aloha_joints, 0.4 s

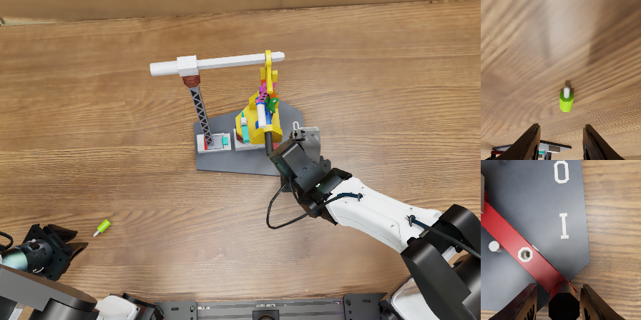R joints 37 94 44 -15 20 34, 313 -85 38, 54 -1 -84, -1 -100 1, 32. L joints 65 90 48 -60 28 -70, 159 395 65, 35 -36 -86, 70 71 -1, 31. Camera 34 27 900, 33 2 -94, -4 -100 -4
[1.131, 1.562, 0.838, -1.050, 0.482, -1.220, 0.34, 0.652, 1.641, 0.766, -0.264, 0.349, 0.599, 0.34]

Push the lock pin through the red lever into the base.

[1.068, 1.617, 0.753, -0.902, 0.499, -1.302, 0.34, 0.652, 1.641, 0.766, -0.264, 0.350, 0.599, 0.34]
